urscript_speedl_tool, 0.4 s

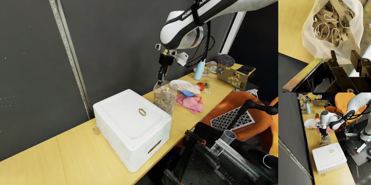R 133 333 598, -10 99 2, -41 -2 -91, 32. Camera 586, 1 57 82, 100 -2 0

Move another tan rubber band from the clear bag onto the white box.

speedl(in_tool([0.009, -0.002, 0.125, -0.03, -0.02, -0.01]), a=5)
rq_move(161)
